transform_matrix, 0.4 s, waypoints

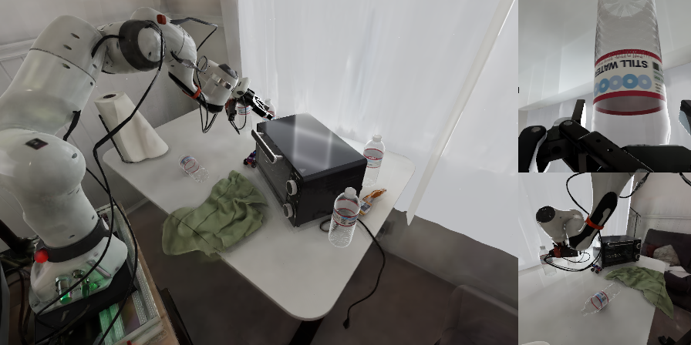R 782 280 125, 65 -34 -67, 47 88 1, 87. Camera 154 -572 635, 42 66 -62, 81 -58 -7
matrix: -0.594 0.467 0.655 0.782 0.319 0.884 -0.341 0.280 -0.738 0.006 -0.674 0.125; gripper: 0.087

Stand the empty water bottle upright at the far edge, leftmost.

matrix: -0.602 0.475 0.641 0.776 0.323 0.880 -0.348 0.277 -0.730 -0.002 -0.684 0.120
